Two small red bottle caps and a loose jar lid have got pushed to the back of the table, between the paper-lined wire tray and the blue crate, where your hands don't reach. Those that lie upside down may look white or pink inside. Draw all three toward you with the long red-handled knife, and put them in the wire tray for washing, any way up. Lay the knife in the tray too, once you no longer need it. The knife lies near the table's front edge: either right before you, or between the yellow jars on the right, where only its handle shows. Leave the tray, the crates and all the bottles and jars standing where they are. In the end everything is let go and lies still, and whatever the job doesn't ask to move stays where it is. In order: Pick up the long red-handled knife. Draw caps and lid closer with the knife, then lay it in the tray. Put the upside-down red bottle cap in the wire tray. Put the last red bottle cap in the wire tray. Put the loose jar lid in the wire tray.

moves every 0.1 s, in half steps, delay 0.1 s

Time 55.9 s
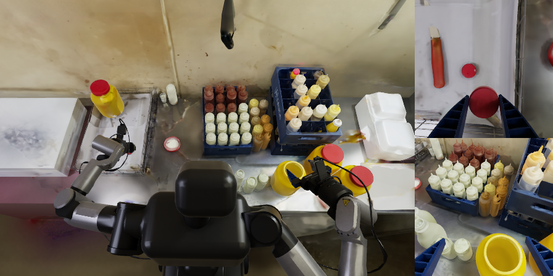C563 R594734337472559576593496537102e590698223 L387794387498591542600500505037e373723296

L441584494
L473612492
L482620494e544568512
L497604497e543562514
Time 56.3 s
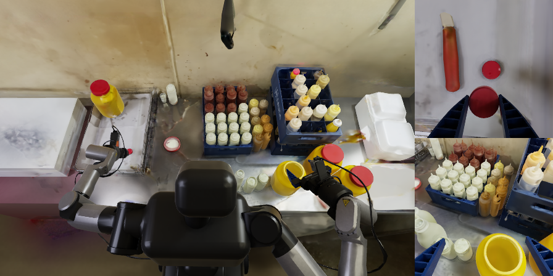C563 R594734337472559576593496537102e590698223 L375812387497590543600500507037e376728294

L500582500
L499554503
L500540500
L501518502500500500518
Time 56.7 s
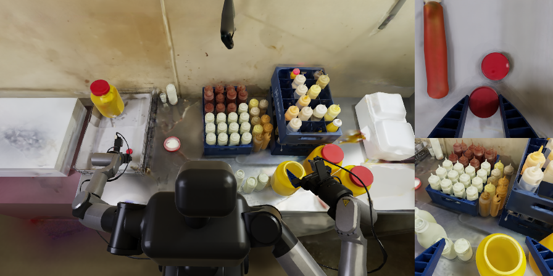C563 R594734337472559576593496537102e590698223 L375827386497590543600500507037e382737297

L503506501498500501518
L503500501500500500515
hold
hold
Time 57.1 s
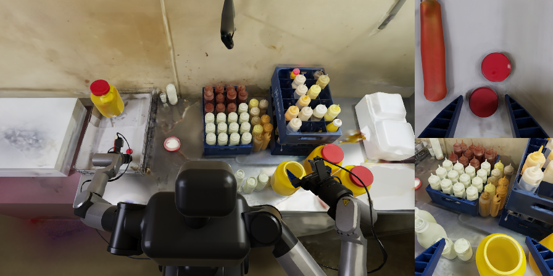C563 R594734337472559576593496537102e590698223 L375828386497591542600500507053e383738297

hold
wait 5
L500484500
L500468500
L498428501
